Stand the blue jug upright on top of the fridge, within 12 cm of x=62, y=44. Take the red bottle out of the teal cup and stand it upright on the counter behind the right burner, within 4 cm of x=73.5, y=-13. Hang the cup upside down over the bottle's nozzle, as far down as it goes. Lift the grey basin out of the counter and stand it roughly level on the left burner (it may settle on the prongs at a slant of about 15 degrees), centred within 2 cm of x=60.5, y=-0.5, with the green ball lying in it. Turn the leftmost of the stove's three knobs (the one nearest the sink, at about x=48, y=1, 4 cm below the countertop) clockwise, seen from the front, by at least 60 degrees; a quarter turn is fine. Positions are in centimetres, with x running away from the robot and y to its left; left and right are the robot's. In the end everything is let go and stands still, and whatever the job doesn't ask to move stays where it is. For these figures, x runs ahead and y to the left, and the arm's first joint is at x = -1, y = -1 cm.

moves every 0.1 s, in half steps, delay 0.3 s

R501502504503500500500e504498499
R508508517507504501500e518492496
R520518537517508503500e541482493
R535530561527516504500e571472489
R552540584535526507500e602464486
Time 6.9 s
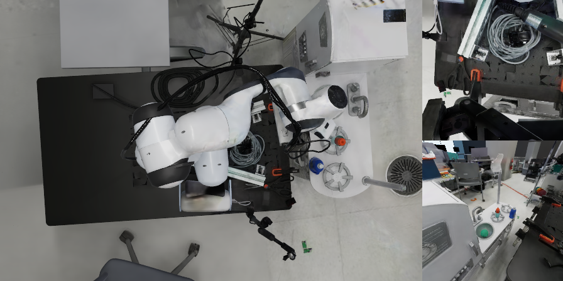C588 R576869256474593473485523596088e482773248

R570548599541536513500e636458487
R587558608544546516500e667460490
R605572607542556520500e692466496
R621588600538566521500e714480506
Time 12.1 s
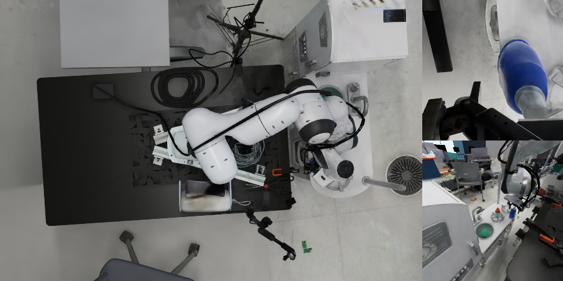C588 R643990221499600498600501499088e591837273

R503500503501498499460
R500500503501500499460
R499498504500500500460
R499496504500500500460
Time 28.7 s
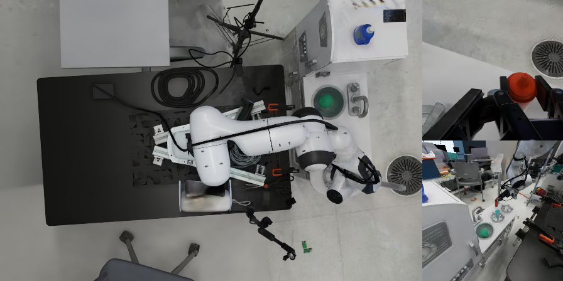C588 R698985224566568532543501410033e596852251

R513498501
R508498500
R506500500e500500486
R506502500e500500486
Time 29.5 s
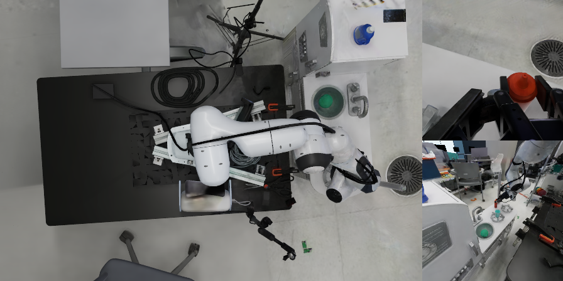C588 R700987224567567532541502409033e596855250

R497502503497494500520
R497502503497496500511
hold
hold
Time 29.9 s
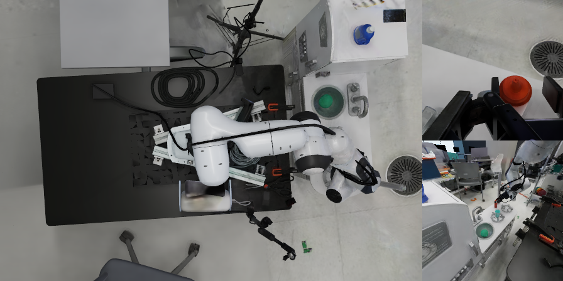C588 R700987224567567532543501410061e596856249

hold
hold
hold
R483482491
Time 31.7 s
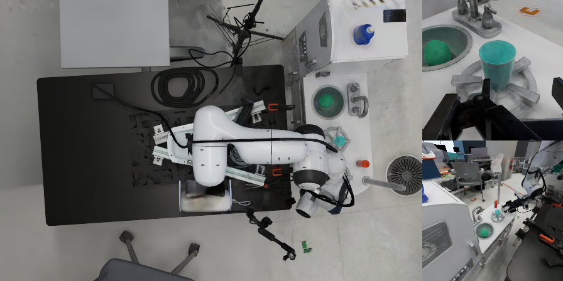C588 R661989238554542573581501441069e596854237

R496490501504496499500
R497490500
R494492500
R494492497
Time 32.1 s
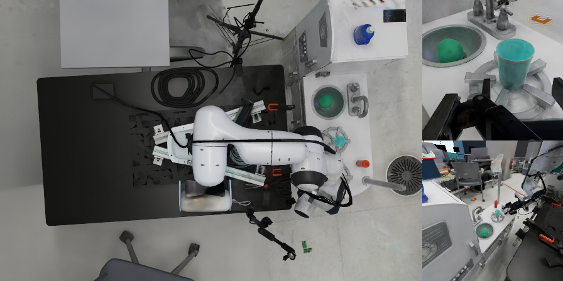C588 R661989240552541575582499443069e595856236

R494496494
R494498494
R497500497
hold
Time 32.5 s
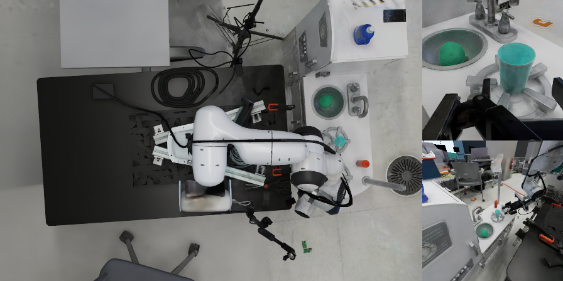C588 R661988240552539576583500444069e595856236

hold
hold
hold
R514512523
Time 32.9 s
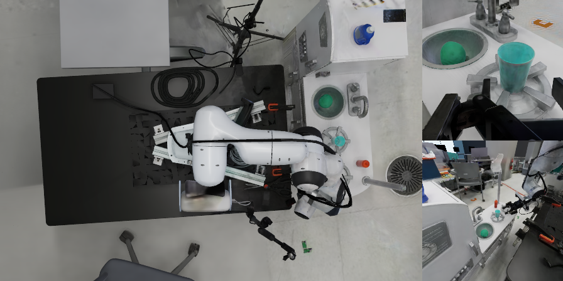C588 R660988239552539576583500444069e595856236

R528522543
R543534561
R553544571
R548542554
R541538536496506499500e497526503
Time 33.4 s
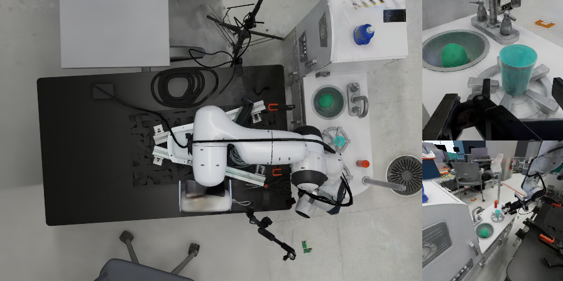C588 R662989243550538578584501445069e595858238

R530528513496508499500e497516491
R525518497496510499500
R520512489497508497500
R517508489497508497500
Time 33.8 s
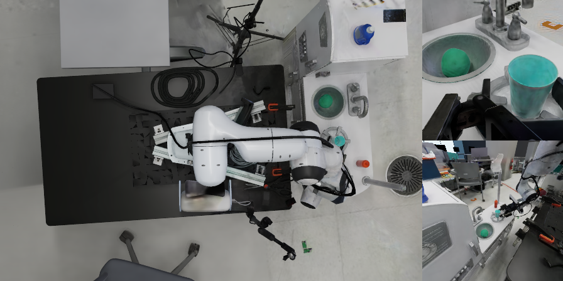C588 R666993252549539578585501447069e595861241

R516508493499508499500
R514510494497506500500
R513508499
R510506499e499498484
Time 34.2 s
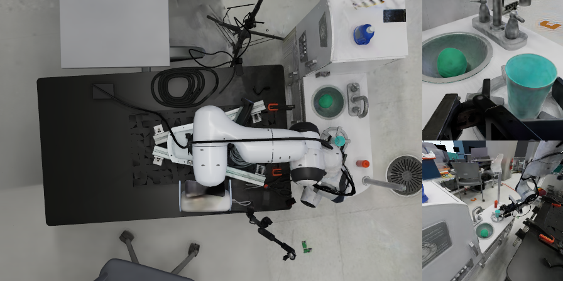C588 R667994251550539578584501446069e595862240

R506504500499502499460e499496484
R501500501499500499460
R497498500499498499460
R494498500499498499460
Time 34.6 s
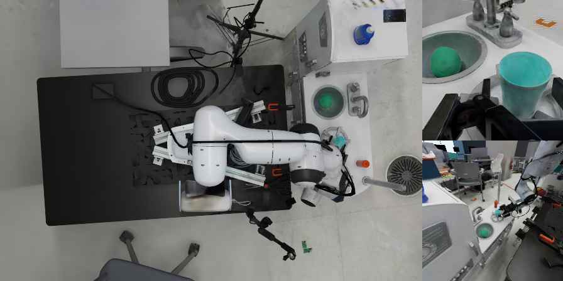C588 R669995251552539576582501443060e595862238

R496498501499498499460
R497498503499498499460
R497498503500498500460
R497498503
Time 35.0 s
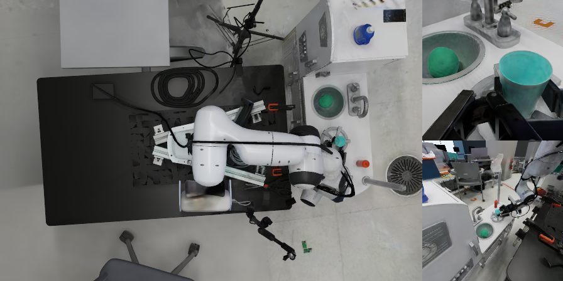C588 R669995251552539576582500443046e594862237

hold
hold
hold
R499476499
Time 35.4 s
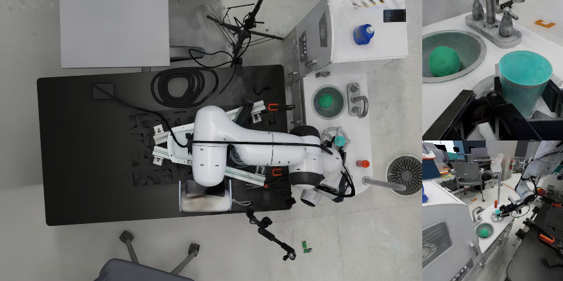C588 R669995251552539576583500444046e595861237

R499452499
R493432493490500507490
R486414489483500514490
R472436480463498528490
R459460476449498539490
R448480473440498548490
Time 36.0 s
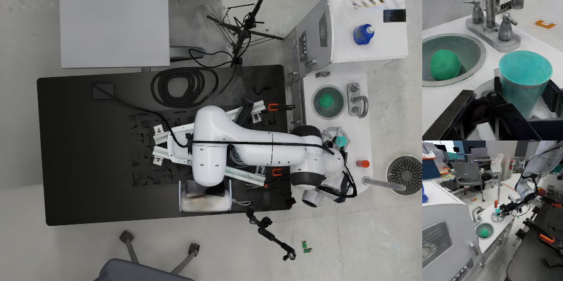C588 R669990250551542575583499444046e595855239

R444492474436498552490
R442498470436498552490
R445502464436498552490
R448504459435500551490
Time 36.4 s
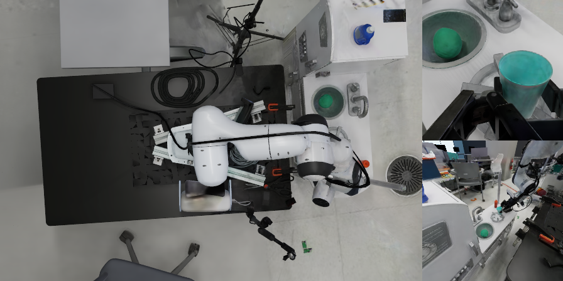C588 R664988245535574558585501448046e595842252

R451506456436500549490
R454506453435502548490
R456510450432500548490
R459516447430500546490
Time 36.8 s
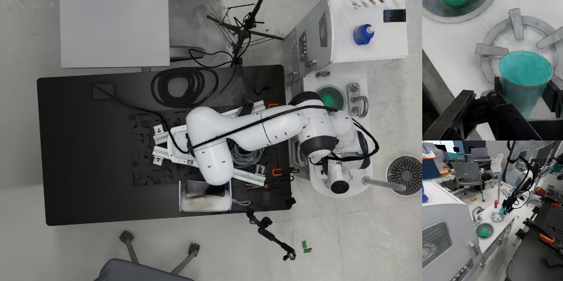C588 R657989241514593534586505450046e593838267

R461520446429500545490
R472530452435500539490
R478538457443500536490
R490554467460500525490e486602517
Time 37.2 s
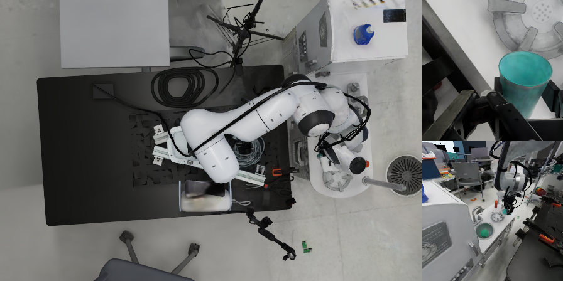C588 R649989235490599502586510449046e588843281

R502566476474502517490e499588487
R509560483486504508490
R513552493496506504490
R514534500
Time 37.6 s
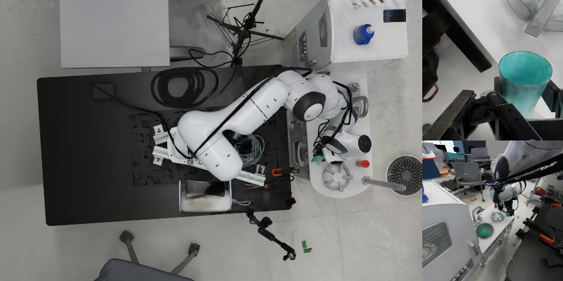C588 R644995230476595479586510449046e585854289

R516522504e513512473
R513512507e513500476
R513508510
R514502511
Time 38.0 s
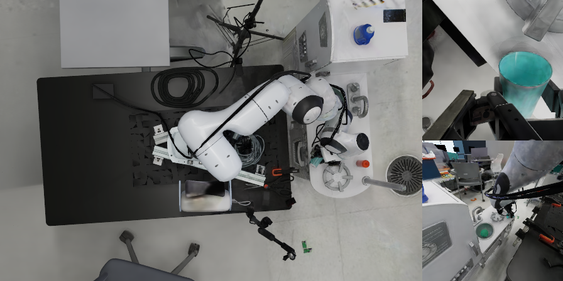C588 R644999228474594476585511449046e585860286

R513498513
R511498514
R510500513e511484483
R507500510501504499519e511482480
